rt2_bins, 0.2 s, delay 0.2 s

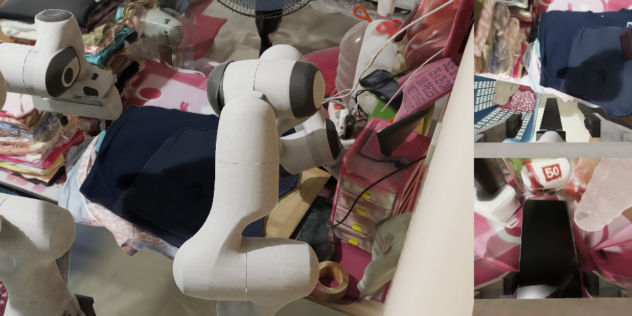R 571 -355 29, 12 -34 -93, -75 -65 14, 77. L 327 225 313, -1 -1 -100, 2 -100 1, 78. Camera -580 -341 1228, 68 15 -72, 22 -98 0

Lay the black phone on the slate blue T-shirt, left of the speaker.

0 127 128 127 131 126 128 0 128 128 128 128 128 128 0
